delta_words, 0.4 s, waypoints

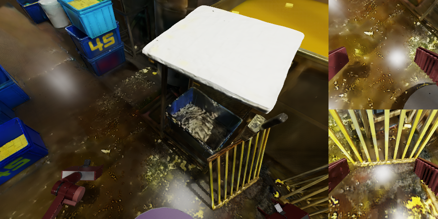R 559 1006 62, -22 81 55, 92 -3 40, 92. L -405 912 246, 0 87 50, 100 0 -1, 92. Base. Head 0 55. Camera 1131, 0 82 57, 100 0 0

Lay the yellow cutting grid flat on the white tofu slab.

L right 0 tipaway 0 B520500521
